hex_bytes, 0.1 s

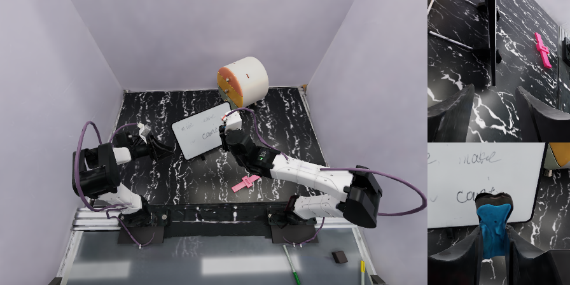R 46 630 408, -31 33 89, 93 -9 36, 19. L -208 754 403, 93 8 36, 34 -57 -75, 49. Camera 851, 0 86 51, 100 0 0

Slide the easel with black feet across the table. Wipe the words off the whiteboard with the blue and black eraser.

7F47A580B8168027FFE947F88128578017F980E706
